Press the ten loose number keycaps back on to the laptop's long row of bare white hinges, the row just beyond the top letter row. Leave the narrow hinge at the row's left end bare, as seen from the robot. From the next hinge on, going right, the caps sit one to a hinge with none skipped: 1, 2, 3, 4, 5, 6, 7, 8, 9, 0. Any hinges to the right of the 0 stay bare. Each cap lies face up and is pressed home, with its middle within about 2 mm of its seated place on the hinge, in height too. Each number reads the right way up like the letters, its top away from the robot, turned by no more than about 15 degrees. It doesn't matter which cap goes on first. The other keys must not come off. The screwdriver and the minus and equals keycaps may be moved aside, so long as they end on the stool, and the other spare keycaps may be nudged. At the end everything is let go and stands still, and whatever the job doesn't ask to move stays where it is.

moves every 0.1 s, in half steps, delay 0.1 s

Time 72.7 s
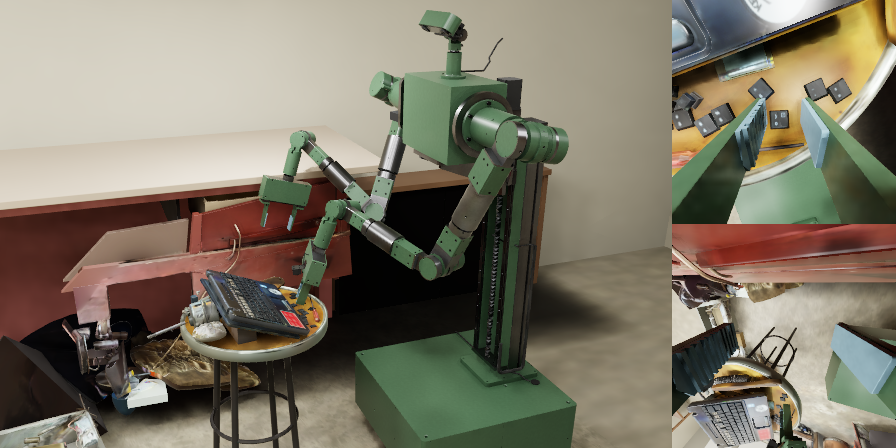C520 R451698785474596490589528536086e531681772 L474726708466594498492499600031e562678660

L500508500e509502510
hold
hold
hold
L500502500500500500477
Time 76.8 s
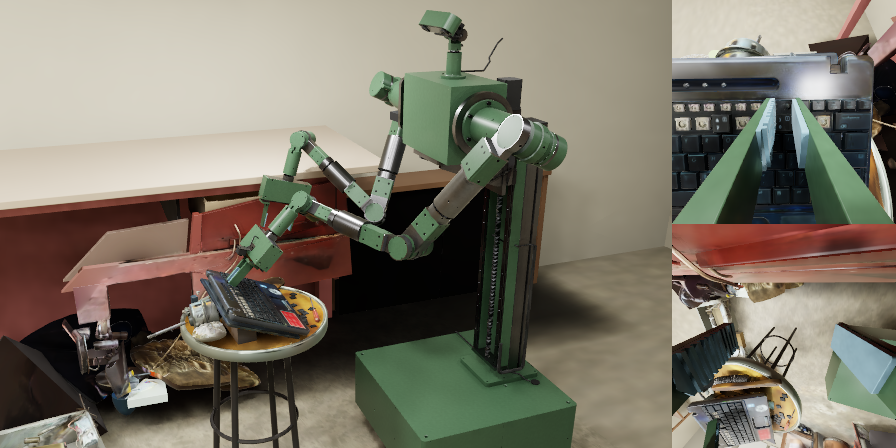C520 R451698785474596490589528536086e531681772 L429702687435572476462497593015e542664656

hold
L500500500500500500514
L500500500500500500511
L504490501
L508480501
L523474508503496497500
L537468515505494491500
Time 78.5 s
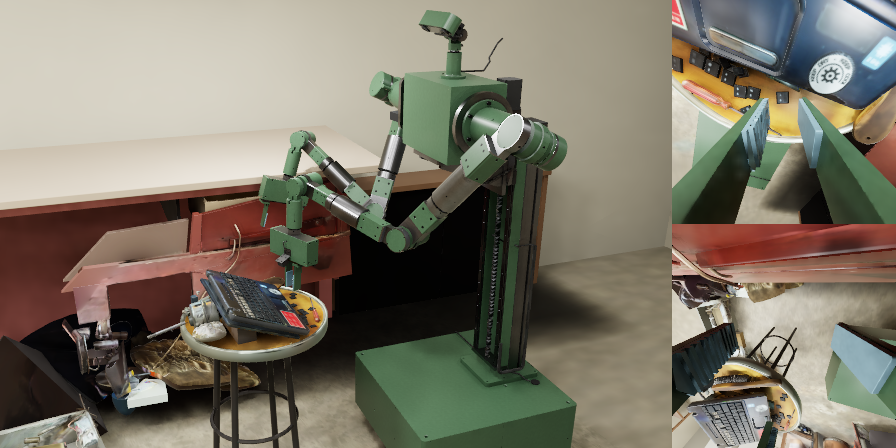C520 R451698785474596490589528536086e531681772 L471717705497600500429498570026e541661662

L506550502e487500470
L499530497
L498514499
hold
hold
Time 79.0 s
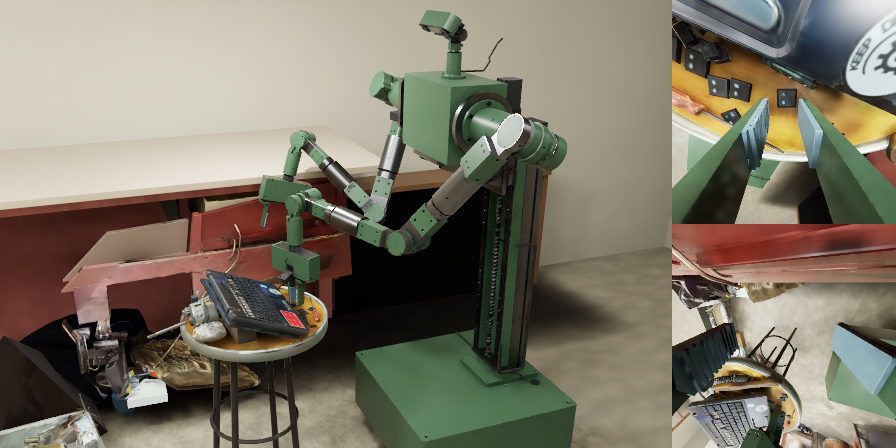C520 R451698785474596490589528536086e531681772 L472725705500600500428500570026e541662659

hold
L499502502
L500506506
L501508504502502501500
L499510502e493498485
L500510500e491496484
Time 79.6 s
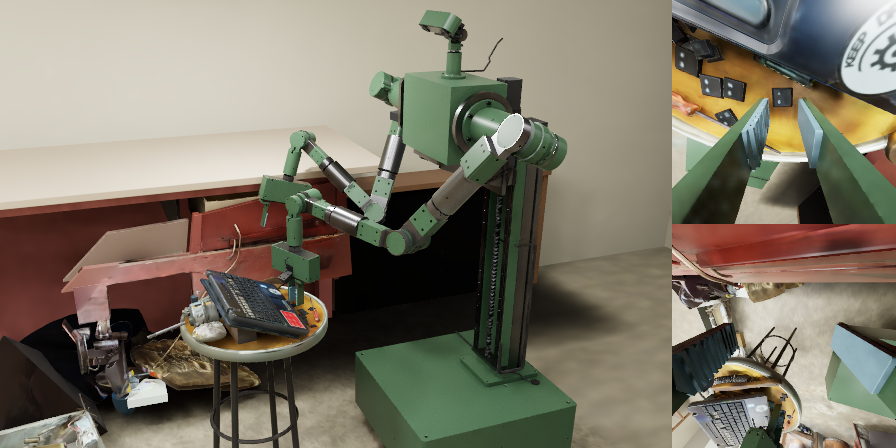C520 R451698785474596490589528536086e531681772 L472726706500600501429499570026e541662660

L501510498
L500504500
hold
hold
hold
L498502499500500500482
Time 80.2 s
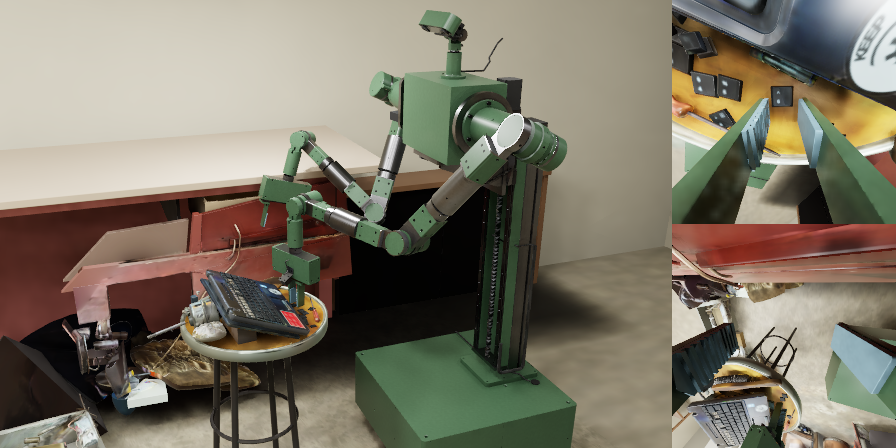C520 R451698785474596490589528536086e531681772 L472727706500600501429499570026e540661658

L500502500500500500482
L499500502500500500494
L500498500500500500494
L500500500500500500494
L500490500
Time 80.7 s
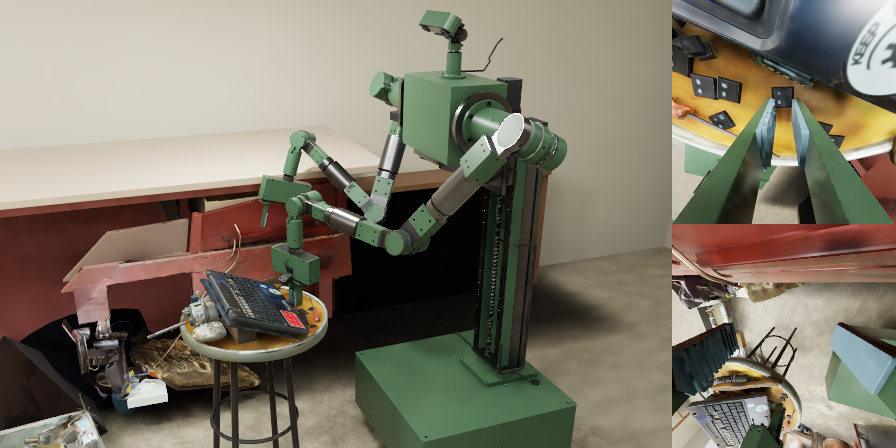C520 R451698785474596490589528536086e531681772 L472727706500600501429499570015e540661658

L500480500
L499456497
L499436497
L485426484496506505490
L473424469494512511490
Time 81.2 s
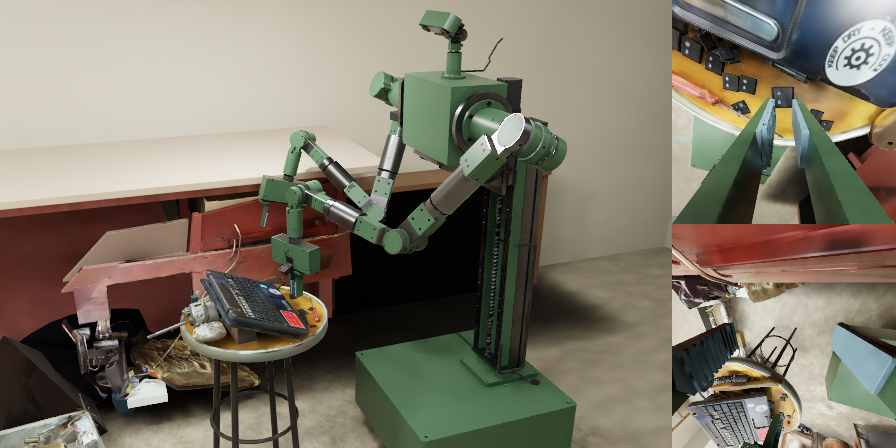C520 R451698785474596490589528536086e531681772 L471715704499600500430499572015e538660655

L454436445489518519490
L438454424485524524490
L429460413484528526490e482490427
L424460404483528528490
L433466416485524524490
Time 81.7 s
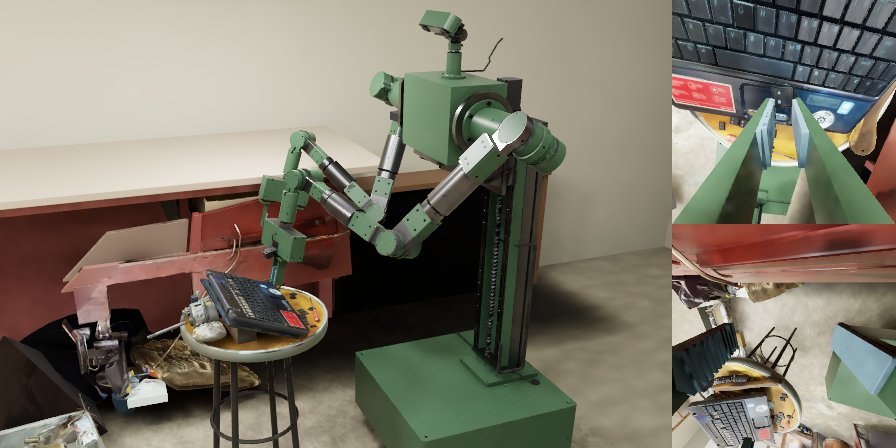C520 R451698785474596490589528536086e531681772 L457703687479597491447496585015e534657644

L444474426486520521490
L453496447490514516490e513514477
L462516463494510511490e518520498
L479522482499506504490
L488520491
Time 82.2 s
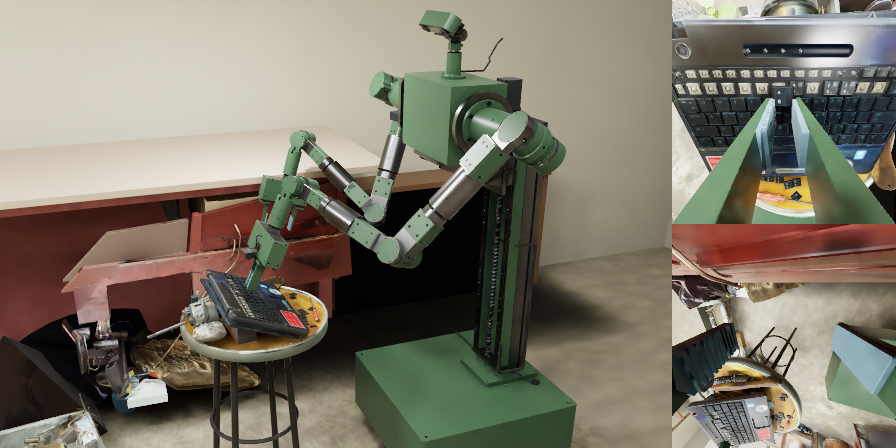C520 R451698785474596490589528536086e531681772 L443700673462591488462497592015e534657634

L494512498
Le505506510
Le505506510
hold
hold
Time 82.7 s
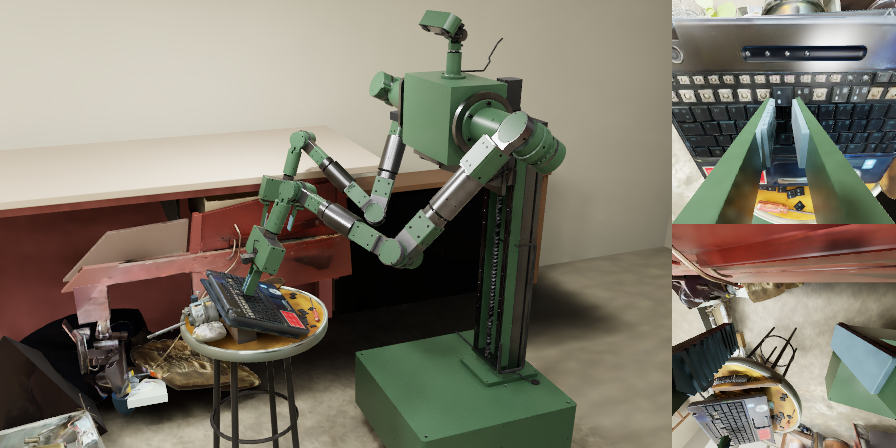C520 R451698785474596490589528536086e531681772 L442702672461591488462496592015e535658634

hold
L500506500497498501490
L500512500
L500512500
L498510499
L496512499e507508515
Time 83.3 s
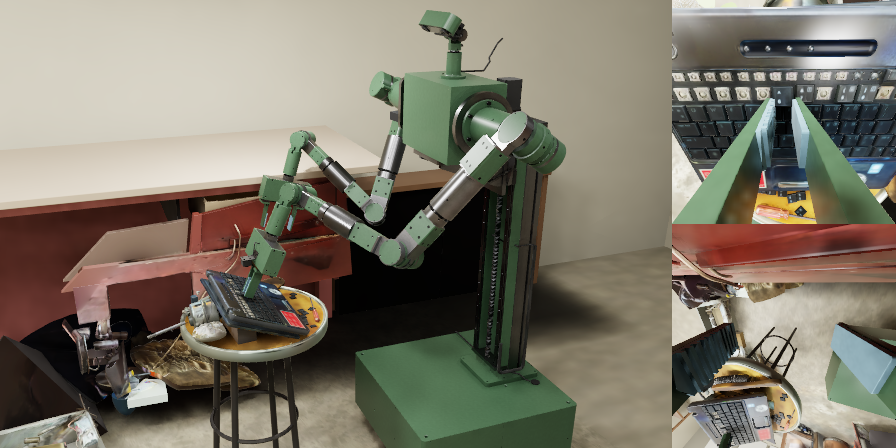C520 R451698785474596490589528536086e531681772 L442704671461591486461498592015e535659635

L496510499e509510516
L498510499
L496508499
L496504499
hold
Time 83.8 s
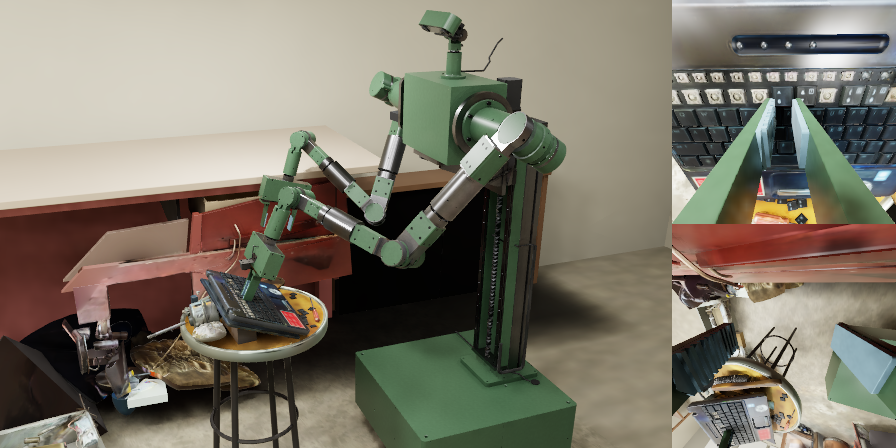C520 R451698785474596490589528536086e531681772 L441706671461591486462498592015e536660637

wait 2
L499500502500500500515
L501500503500500500515
L503490503500500500508
L500500500
hold
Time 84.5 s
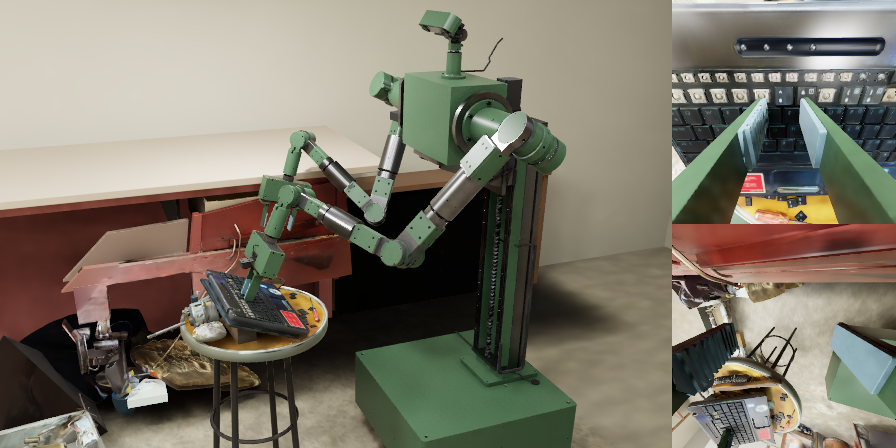C520 R451698785474596490589528536086e531681772 L441705671461591486461498592029e537660637

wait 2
L508502507
L519504513
L542510526501500496500
L560514534503500492500
L579520548503500492500
L593524555503500492500e556548546
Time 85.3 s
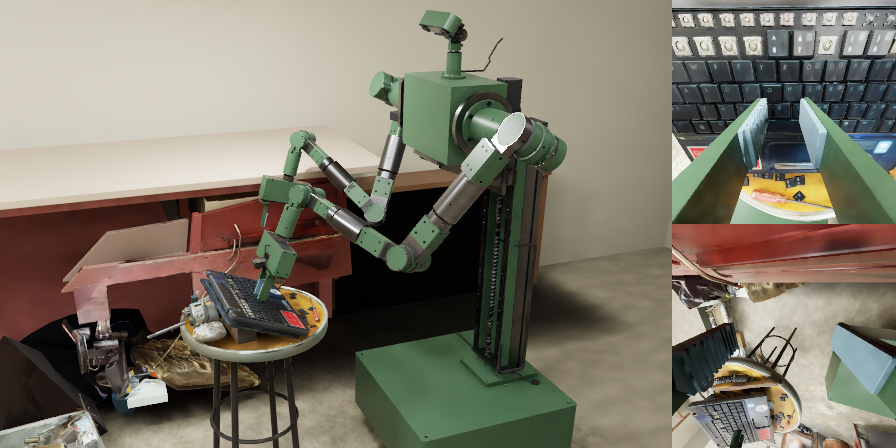C520 R451698785474596490589528536086e531681772 L452708677464592487461498592029e541665640

L600526559503500491500e561550554
L601526562503498491500
L597524561503500492500
L598524559503500491500
L586520550503500492500e562530552
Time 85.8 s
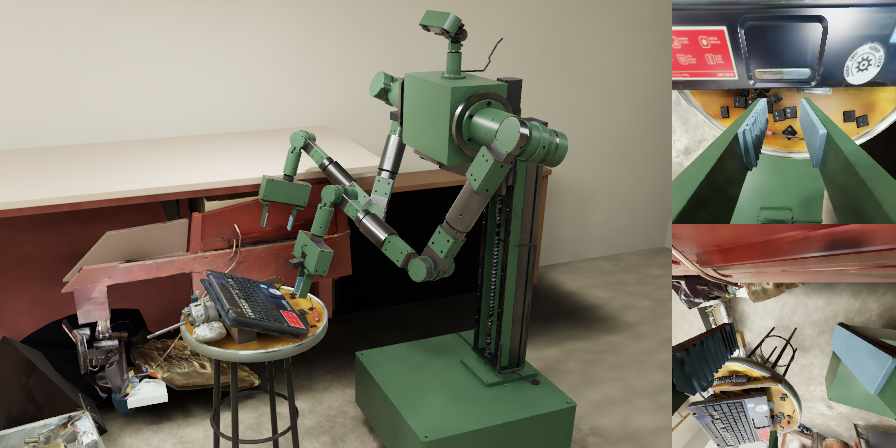C520 R451698785474596490589528536086e531681772 L481715695473596489461499592029e557676651

L570518542502500494500e559524553
L549514530
L528508517501500496500
L512502507
L503500503e509500512
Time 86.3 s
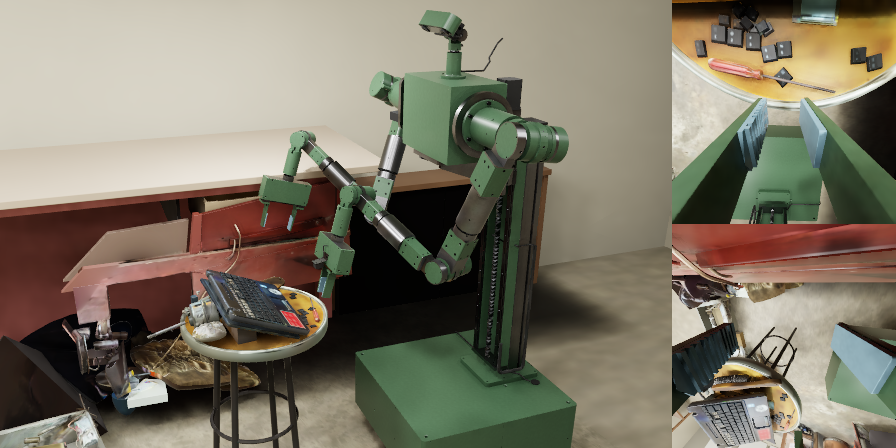C520 R451698785474596490589528536086e531681772 L491717701476597490461500592029e566680658

Le507500511
hold
hold
hold
L492500497501504498500
L484502496504508495500
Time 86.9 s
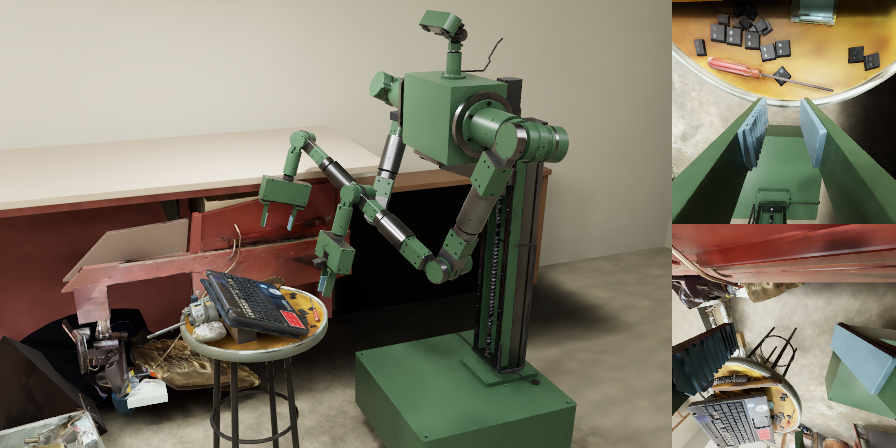C520 R451698785474596490589528536086e531681772 L492717701477597491461499592029e566680659

L465504496510518489500
L449504494514528486500
L451512493511524487500
L460522494509520488500
L475524497506510494500
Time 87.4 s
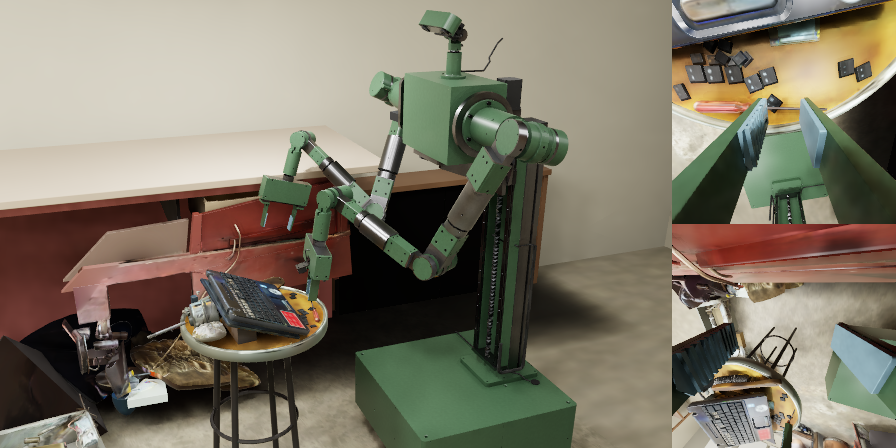C520 R451698785474596490589528536086e531681772 L482720700487599503480494598029e558676655

L490524498
L498514499
Le495498490
Le495498490
hold
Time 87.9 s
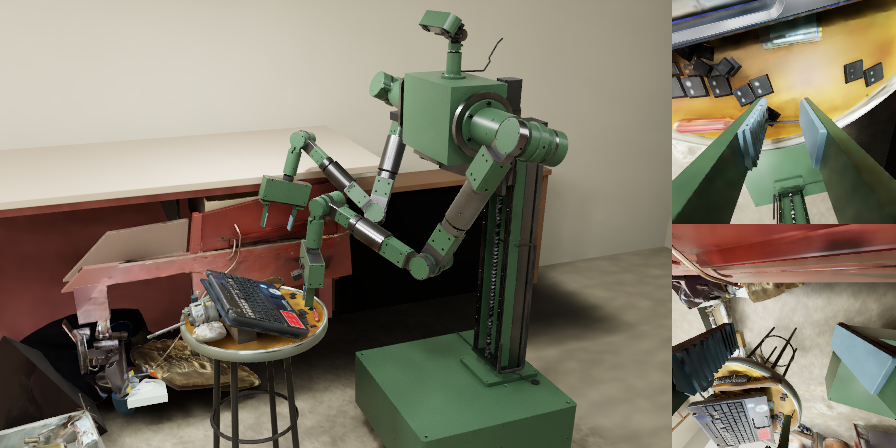C520 R451698785474596490589528536086e531681772 L480724700489599506482492598029e555675653

hold
hold
L496502505
L490502509500502500500
L494506506
L497512501
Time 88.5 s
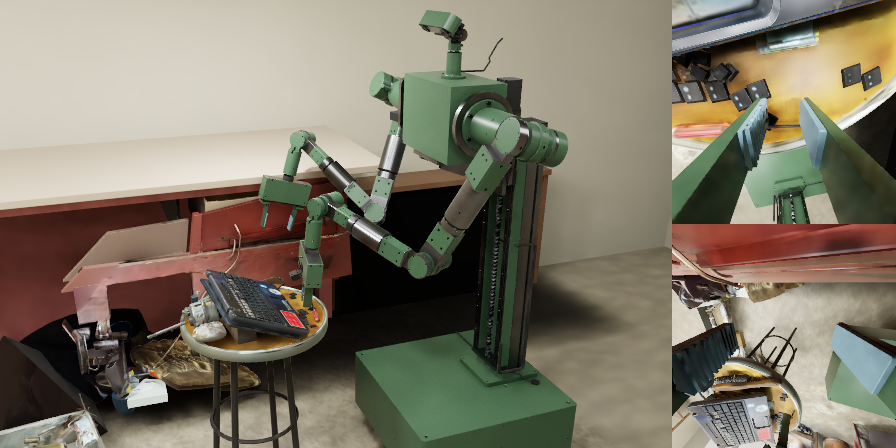C520 R451698785474596490589528536086e531681772 L479724701489599506482492598029e554674653

L500512500
L500510500e494498487
L497506503e491496490
L494502504
L489500513
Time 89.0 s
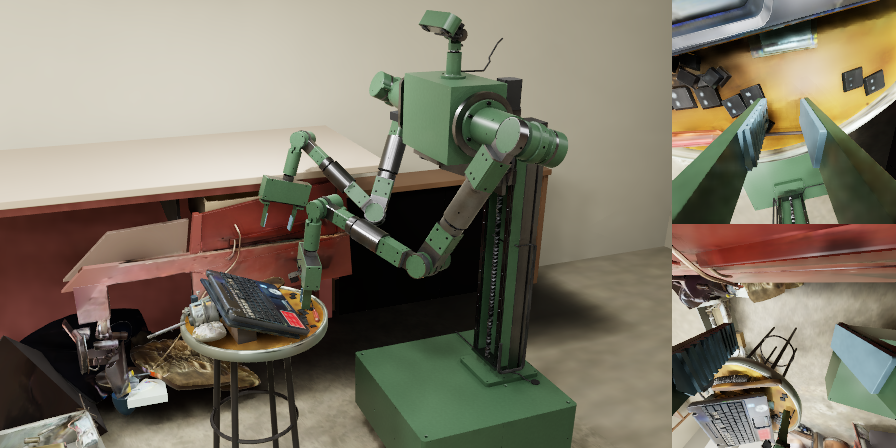C520 R451698785474596490589528536086e531681772 L478726702488599506482492598029e553673653

L482500519
L479500522
L477500523
L477498523
L480496520
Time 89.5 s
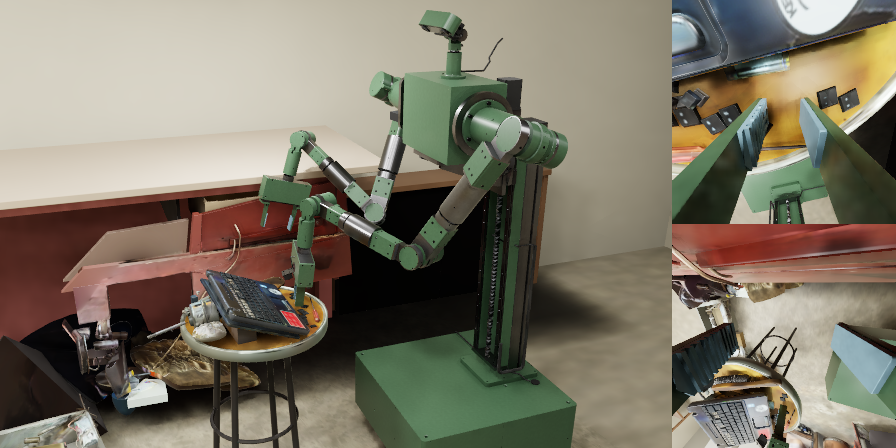C520 R451698785474596490589528536086e531681772 L473726707488599505483493598029e549669656

L486498514
L492500510e484488496
L496490505e484490490
L498478499
L501482496498508499500
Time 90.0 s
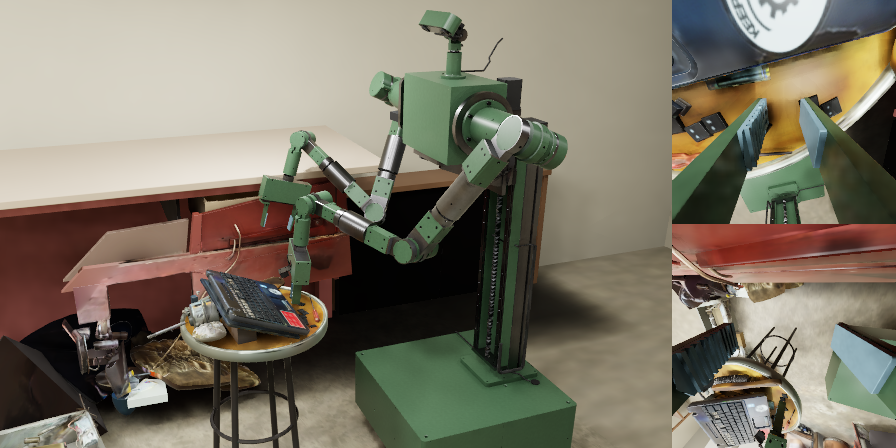C520 R451698785474596490589528536086e531681772 L471726710489599506483492598030e545666657

L504488495496516499500
L508496490494536494500
L512502485493554491500
L513504481493558491500
L513504481491560490500
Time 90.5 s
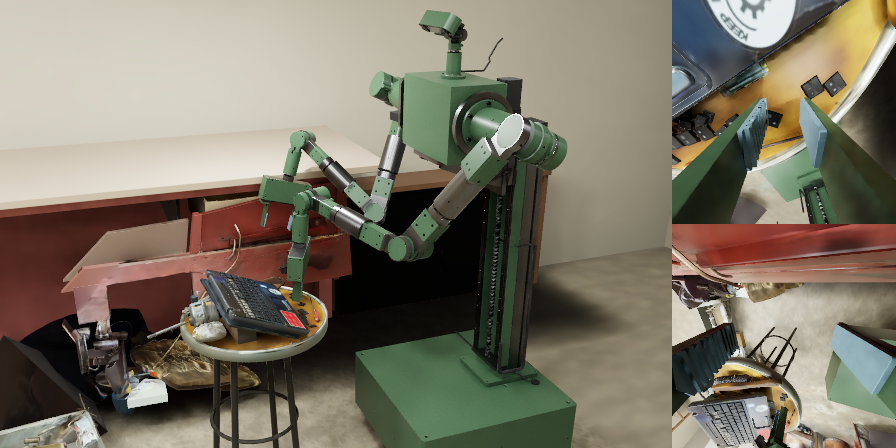C520 R451698785474596490589528536086e531681772 L473724708495600504516497599030e542664654

L507502488494542494500
L503500491497522497500e500498506
L501500496498510499500e507504511
hold
hold
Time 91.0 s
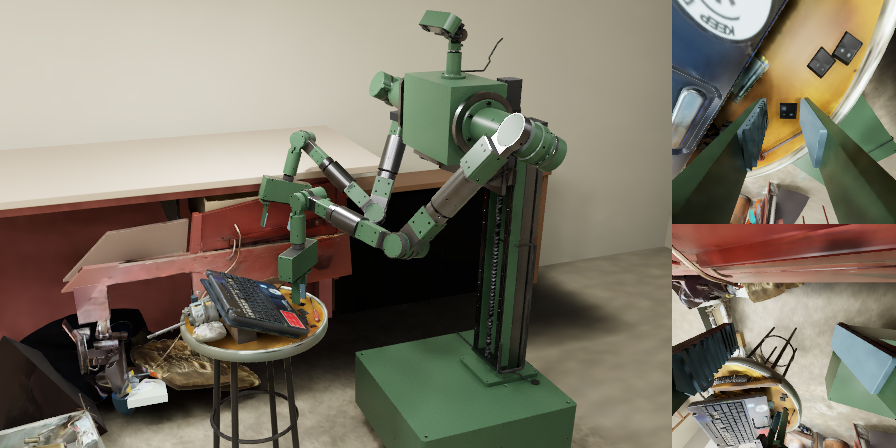C520 R451698785474596490589528536086e531681772 L474724704499600500543500590030e539661653

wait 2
L504506501500502500500
L507514505501504498500
L507516505
L503514503500502500500
L502512501
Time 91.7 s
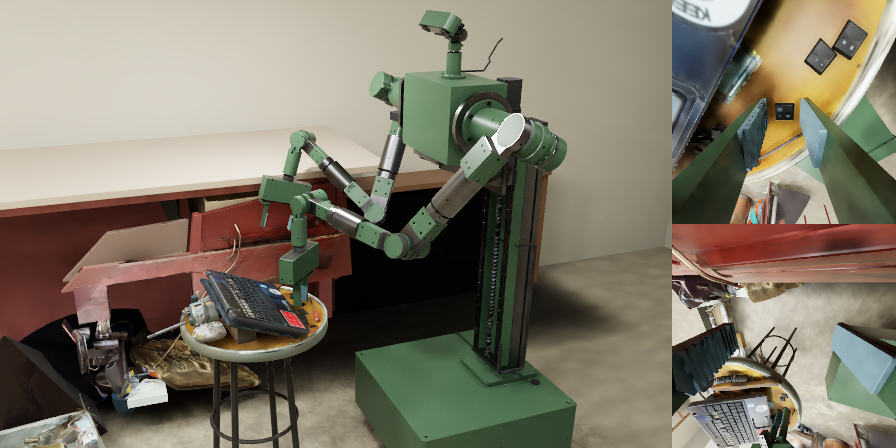C520 R451698785474596490589528536086e531681772 L475726705500600500544499590030e540662653

L500510500e512508513
L500506500e510506514
hold
hold
hold
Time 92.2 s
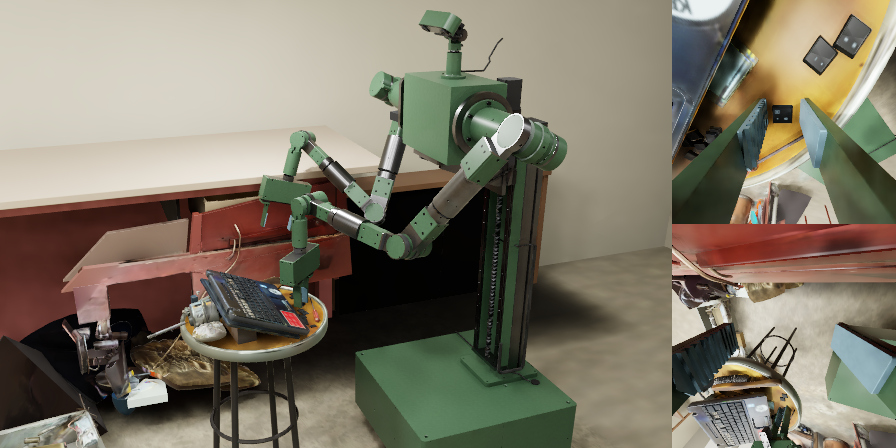C520 R451698785474596490589528536086e531681772 L475727705500600500544500590029e541663655

L499502502500502500479
L499500502500502500479
L503502497500500500492
L501498498500500500494
L502500501500500500494
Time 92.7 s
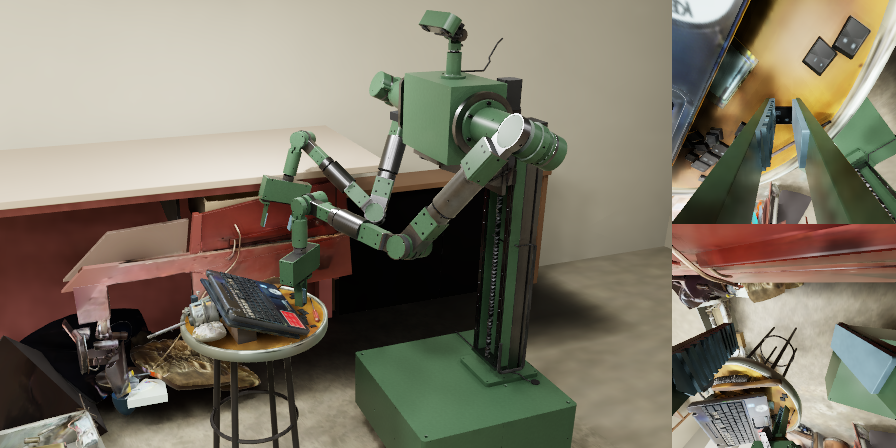C520 R451698785474596490589528536086e531681772 L475727705500600500545500589015e541663655

L499498502500500500494
L500490500
L500478500
L499454497
L496432499499502502490
L479424488495512507490
